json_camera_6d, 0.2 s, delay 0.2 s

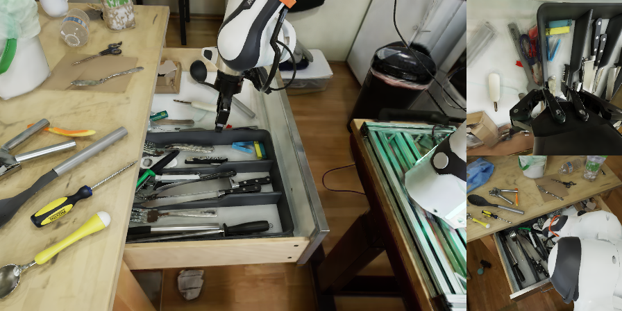R -41 -87 799, -23 76 61, 3 63 -78, 33. Camera 666, 6 -65 -76
{"arm": {"position": [-0.041, -0.087, 0.799], "rotation": [0.973, 0.159, 0.164, 0.029, 0.626, -0.779], "gripper": 0.033}}

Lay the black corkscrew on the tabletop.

{"arm": {"position": [-0.023, -0.056, 0.781], "rotation": [0.981, 0.120, 0.151, 0.044, 0.623, -0.781], "gripper": 0.034}}
